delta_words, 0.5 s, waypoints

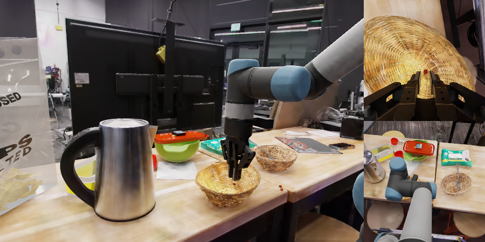R 155 245 586, 0 100 0, 37 0 -93, 16. Camera 324, 1 18 98, 100 -3 0

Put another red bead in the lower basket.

R right 155 up 22 away 69 ccw 33 open 18
